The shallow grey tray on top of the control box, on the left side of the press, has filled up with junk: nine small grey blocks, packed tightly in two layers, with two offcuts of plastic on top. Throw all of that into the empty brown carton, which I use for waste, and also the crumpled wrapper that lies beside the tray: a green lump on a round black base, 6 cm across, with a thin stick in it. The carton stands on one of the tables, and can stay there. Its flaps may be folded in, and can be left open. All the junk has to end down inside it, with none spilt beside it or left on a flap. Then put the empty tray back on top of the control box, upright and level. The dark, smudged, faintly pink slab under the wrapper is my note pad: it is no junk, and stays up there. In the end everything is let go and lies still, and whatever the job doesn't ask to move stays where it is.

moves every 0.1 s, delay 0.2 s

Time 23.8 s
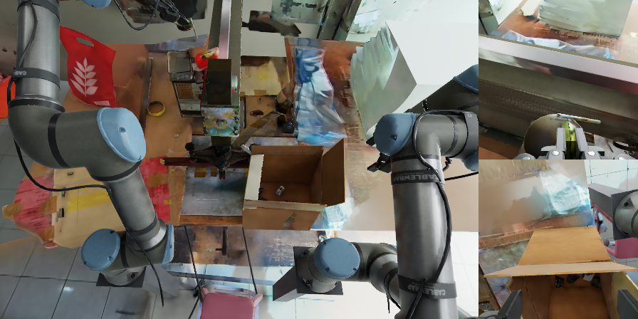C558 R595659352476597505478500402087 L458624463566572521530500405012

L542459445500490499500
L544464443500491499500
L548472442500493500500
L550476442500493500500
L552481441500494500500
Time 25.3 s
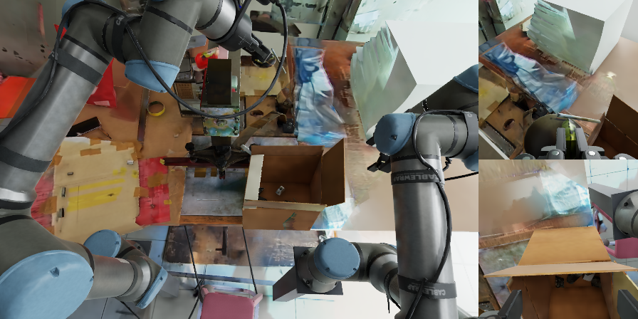C558 R595659352476597505478500402087 L521602384558571541557500418012

L534570472498506502500
L530573477499507502500
L529574478499507502500
L526577481499507502500
L523578481498507502500
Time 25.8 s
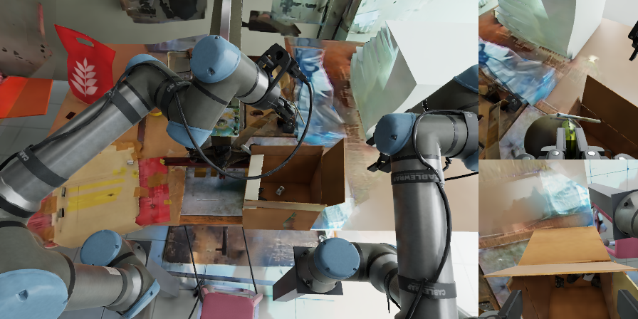C558 R595659352476597505478500402087 L535629371559573535551500414012

L519579484499507502500
L517580485499507502500
L513582488499508502500
L511582489499508502500
L509581491499508502500
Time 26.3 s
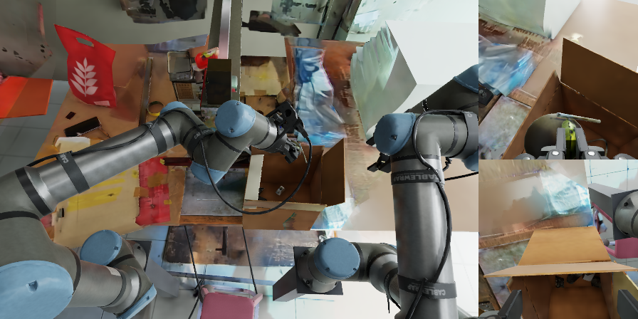C558 R595659352476597505478500402087 L546668362561575527540500408012

L508581492499508502500
L506565493499507501500
L504550495500505501500
L502525498
L501513499
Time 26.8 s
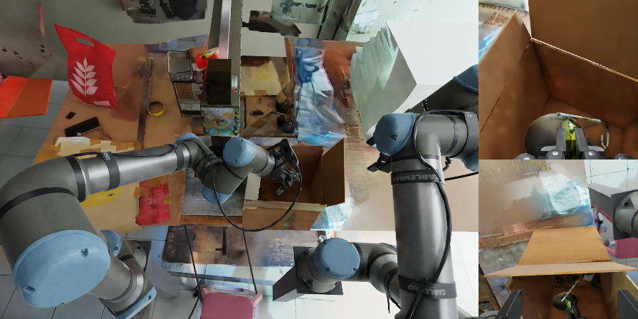C558 R595659352476597505478500402087 L549701358562576518529500404012

L500502499
L500502499
hold
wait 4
L500500500499500500528
L500499500499500500528
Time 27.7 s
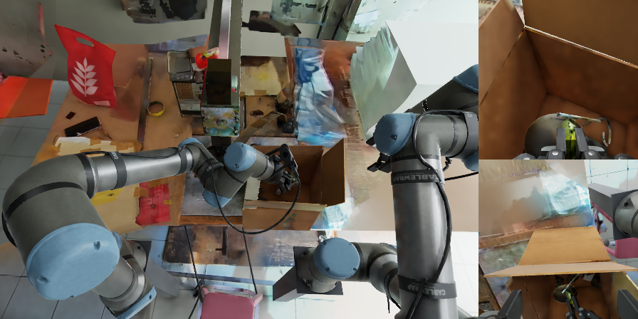C558 R595659352476597505478500402087 L550706358562577518527500404012

L498484500500500500533
L497468500501500500521
L493442499501500499519
L491428499500500499510
L491432499500500499514
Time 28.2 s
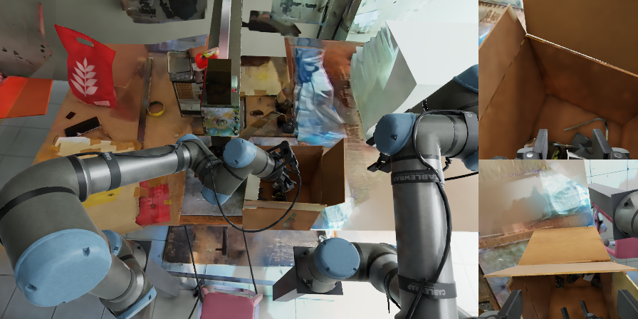C558 R595659352476597505478500402087 L549699357561577517527500404045

L494447500500500500505
L497473500500500500505
L499487500
hold
hold
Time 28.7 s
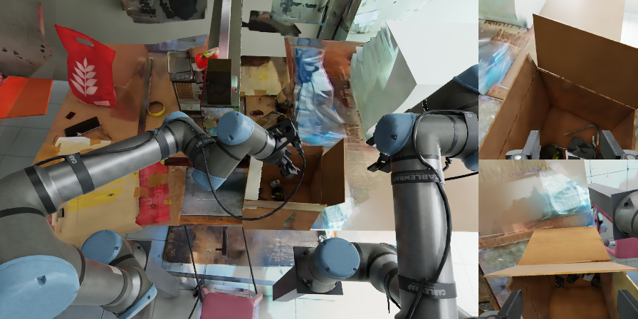C558 R595659352476597505478500402087 L546676357561577517527500404060

hold
hold
hold
hold
hold
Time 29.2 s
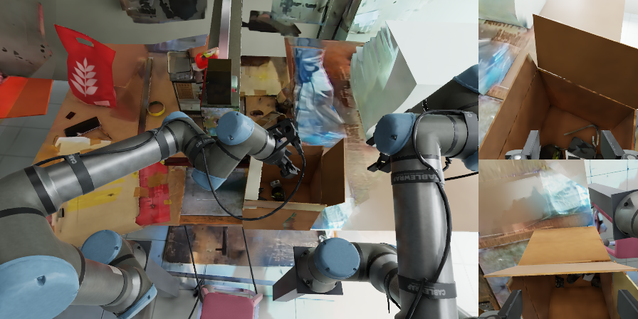C558 R595659352476597505478500402087 L546676357562577517527500404060

hold
hold
hold
hold
hold
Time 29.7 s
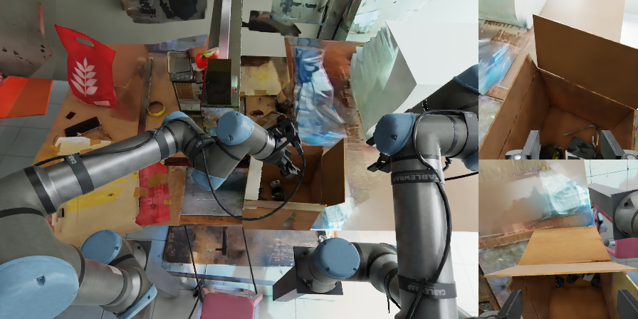C558 R595659352476597505478500402087 L546676357562577517527500404060

done
